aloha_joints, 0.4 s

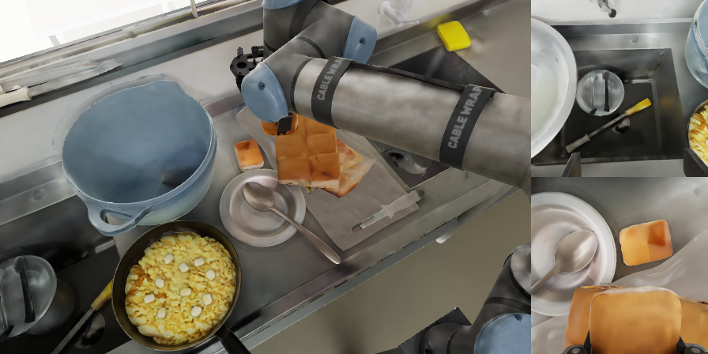R joints -69 -106 -93 -72 91 -48, 592 -268 191, -2 1 -100, 92 -38 -2, 59. L joints -45 -54 -110 -85 70 41, 379 407 432, 47 -1 -88, -1 -100 1, 88. Camera 152 5 798, 46 -24 -86, -47 -88 0
[-0.791, -0.945, -1.921, -1.490, 1.225, 0.714, 1.00, -1.211, -1.847, -1.627, -1.251, 1.586, -0.831, 0.67]

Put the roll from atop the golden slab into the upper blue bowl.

[-0.791, -0.945, -1.921, -1.490, 1.225, 0.714, 1.00, -1.173, -1.875, -1.539, -1.324, 1.599, -0.692, 0.66]
